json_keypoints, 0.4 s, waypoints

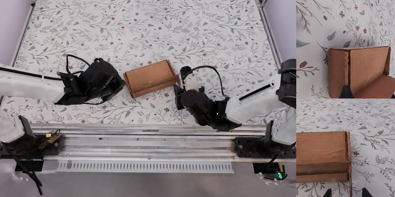R 220 -114 59, 85 31 -42, 34 -94 0, 37. L 224 98 70, 57 -48 -67, 27 -66 70, 0. Camera -179 13 750, 45 -1 -90, 1 -100 2
{"right": {"points": [118.2, -151.4, 110.0, 210.5, -87.2, 59.3, 230.1, -140.7, 59.3]}, "left": {"points": [156.4, 156.1, 149.9, 226.9, 91.6, 76.6, 221.6, 104.8, 62.6]}}

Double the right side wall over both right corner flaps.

{"right": {"points": [130.0, -149.2, 105.6, 222.8, -84.4, 56.5, 242.8, -138.9, 56.6]}, "left": {"points": [156.5, 155.5, 139.5, 225.8, 90.0, 66.0, 220.7, 103.3, 52.0]}}
